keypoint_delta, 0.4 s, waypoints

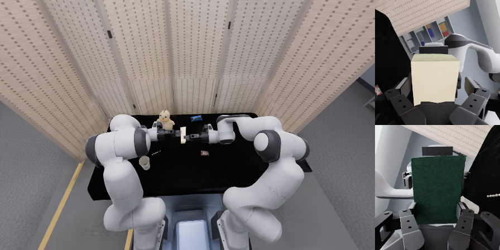R -7 861 583, -100 0 -7, -3 92 39, 56. L -39 844 610, 100 -3 4, -1 -91 -41, 85. Camera 1109, 1 78 63, 100 -1 0

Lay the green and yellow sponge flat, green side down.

R500500500499537516501463484 L512500498504509509497502503
